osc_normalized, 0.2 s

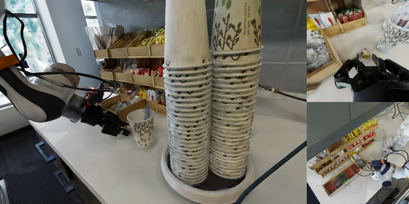R 492 -65 18, 63 -43 -65, -57 -82 -1, 56. Camera 209 -508 331, 66 65 -38, 66 -74 -11

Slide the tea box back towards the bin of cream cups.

[-0.001, -0.002, 0.001, 0.000, 0.000, 0.000, -0.27]
